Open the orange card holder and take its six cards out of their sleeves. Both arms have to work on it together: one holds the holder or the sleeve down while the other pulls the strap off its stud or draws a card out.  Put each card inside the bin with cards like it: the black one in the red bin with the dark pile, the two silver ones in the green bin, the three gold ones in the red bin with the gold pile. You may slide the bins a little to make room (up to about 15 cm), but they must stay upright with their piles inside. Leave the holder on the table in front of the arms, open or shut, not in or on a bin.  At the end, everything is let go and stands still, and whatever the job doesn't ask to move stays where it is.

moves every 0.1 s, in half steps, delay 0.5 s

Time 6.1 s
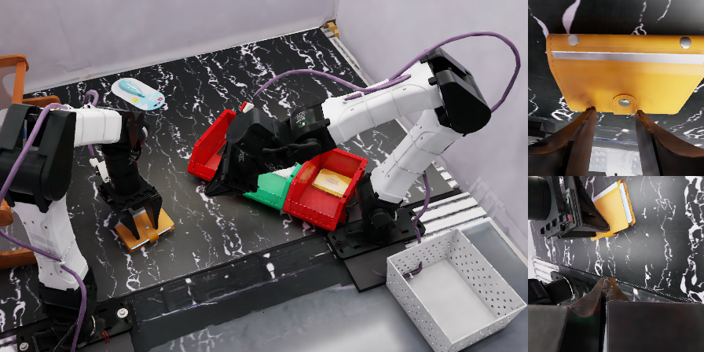C548 R474707430431563535571567520000 L440737426503599490579504561035

hold
L501500503502500501465
L501500503502500501466
L499500502502500501478
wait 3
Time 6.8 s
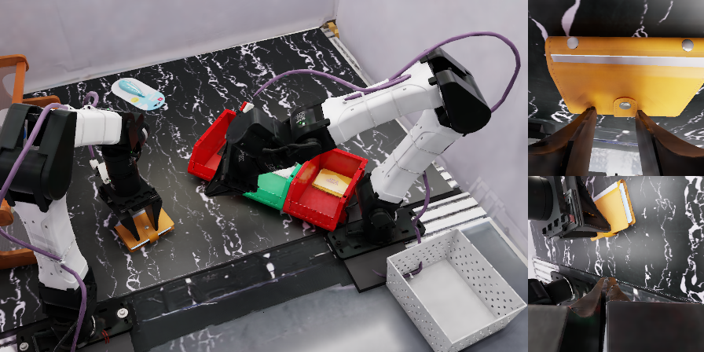C548 R474707430431563535571567520000 L440737426504599490580503560023

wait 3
L500498504
L495498502502508501500
L488500498502514501500
L482500496502524501500
L477500493502530501500
L473500492502534501500
L469500491501538503500
L467500490501542503500
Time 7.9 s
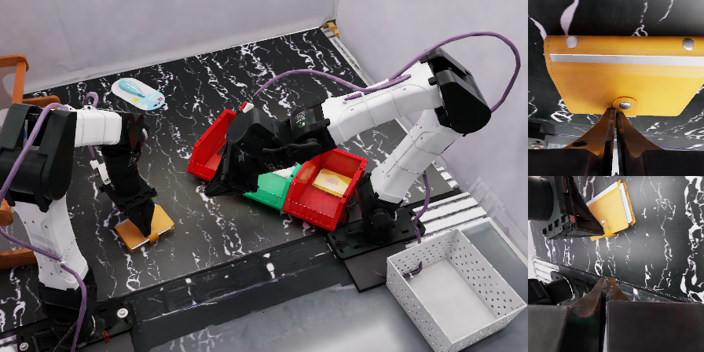C548 R474707430431563535571567520000 L440737426504599490581503559000

L470498493502544501500
L470496493502546501500
L469496493502546501500
R474514495 L470496493501544503500
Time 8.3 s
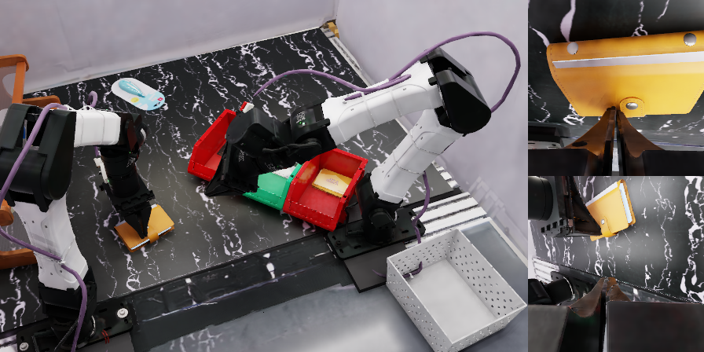C548 R474707430431563535571567520000 L437737424503599489588503548000

R448530489 L475496493501540503500
R425542485 L477494493501538503500
R431522489 L479494494501528503500
R420502485501500513500 L479494494501528503500
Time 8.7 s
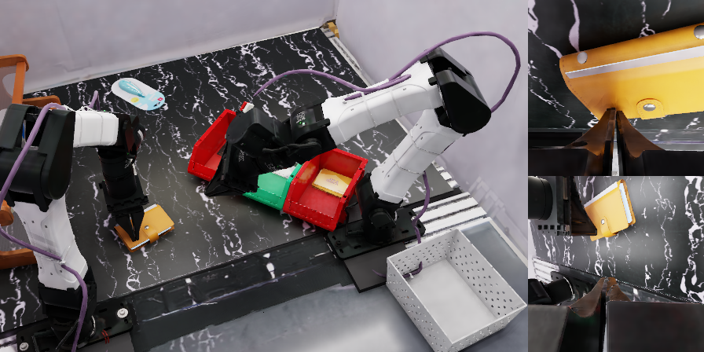C548 R474707430431563535571567520000 L434738424501599489595502530000

R406484484501500522500 L479494494501530503500
R387492482501502522500 L477494493501532503500
R411490488500502517500 L481494495501526503500
R410492490500504517500 L481494495501528503500
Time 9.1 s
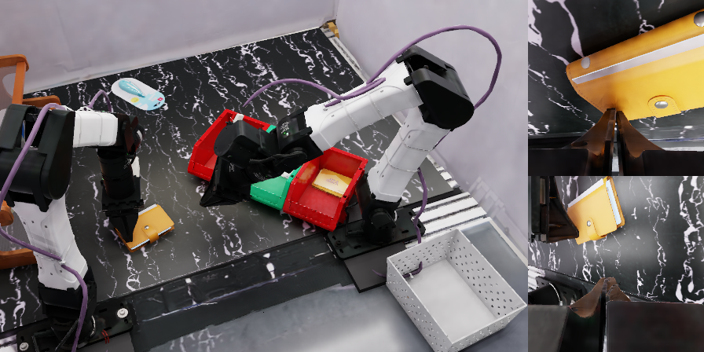C548 R470719429437569535577560521000 L432738423500599489599502513000

R406490489502504518500 L481494495501530503500
R390500485502504518500 L479494494502532501500
R412498489503504514500 L482494496502526501500
R426502494503504514500 L482494497502530501500
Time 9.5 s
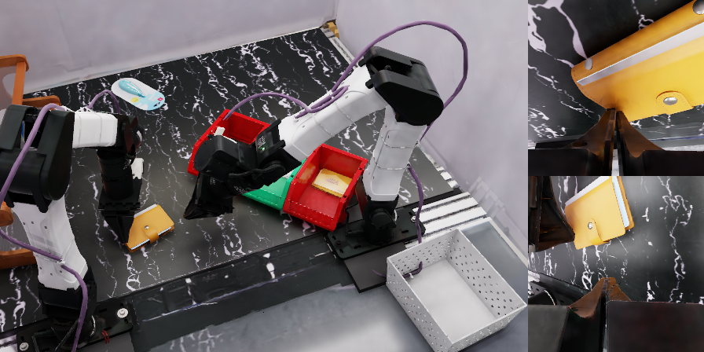C548 R460724427436568534576561521000 L430738422498599489600502501000

R432500498503506516500 L480492501504532501500
R428504499503506516500 L480494501504534501500
R441500499503504514500 L485494501504526501500
R454498502503504514500 L490494503504516501500
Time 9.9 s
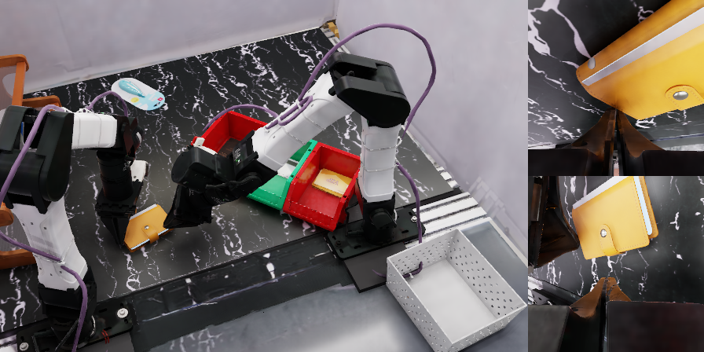C548 R451728425435568534575562521000 L428738422497599489599502490000

R461490502503504514500 L494494504504510500500
R461494502503504514500 L496494505504506500500
R466496505502504511500 L496494505
R468496505502504511500 L498494506
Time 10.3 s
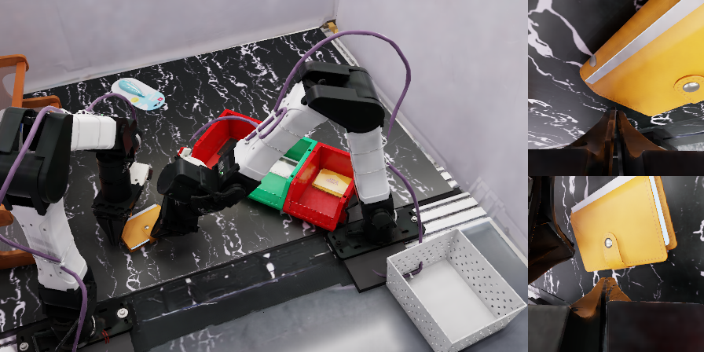C548 R444734424435568534575562521000 L426738421495599489597502476000

R470492506504504512500 L498494506
R471496504503504510500 L499496504
R474502505504504508500
R478508507504504506500
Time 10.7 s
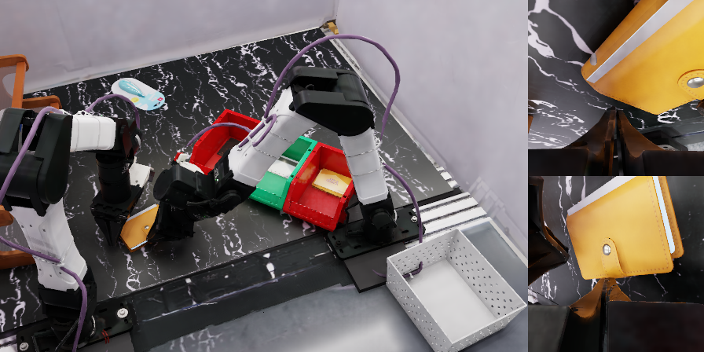C548 R443737424434567533574563521000 L425738420495599489596502472000

R478502507504504508500
R478492507503504510500
R478486507503504510500
R481486506504504508500
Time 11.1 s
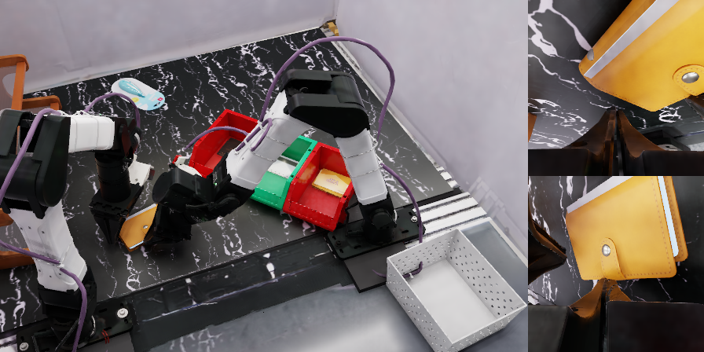C548 R441738423432566533573565521000 L425737421495599491596502471000

R483488506504504508500
R483488506504504508500
R483488506504504506500
R485490505504504506500
